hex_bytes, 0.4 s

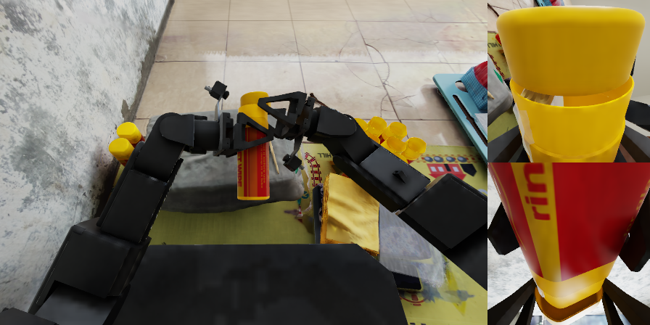R 34 332 312, -96 -21 17, 13 -91 -39, 64. L 35 358 257, 96 27 11, 29 -88 -39, 64. Base. Camera 775, 0 87 49, 100 0 0

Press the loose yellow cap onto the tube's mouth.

78C7F57EA80B7FA7FC6897FF80580280C81680C6C8800800800
